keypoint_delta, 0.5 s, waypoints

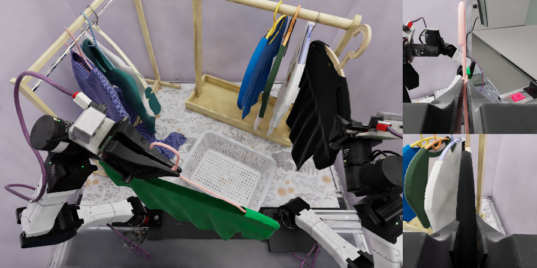R 361 476 337, 14 -15 98, 99 2 -14, 16. L -54 354 148, 89 -31 -34, -35 1 -94, 5. Camera 961, -1 85 52, 100 1 0

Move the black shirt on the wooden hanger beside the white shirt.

R461531638565484486531483482 L500500500501500504498500495
